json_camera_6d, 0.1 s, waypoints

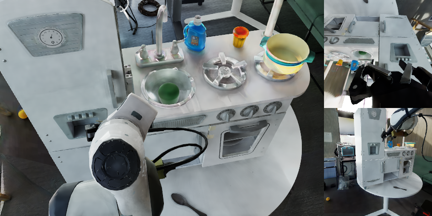R -102 34 782, -11 -14 98, -98 16 -9, 89. Camera 1200, -1 -59 -81
{"arm": {"position": [-0.102, 0.034, 0.782], "rotation": [0.143, 0.978, 0.150, -0.984, 0.157, -0.088], "gripper": 0.089}}

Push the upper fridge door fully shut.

{"arm": {"position": [-0.102, 0.049, 0.776], "rotation": [0.147, 0.983, 0.110, -0.981, 0.159, -0.108], "gripper": 0.089}}
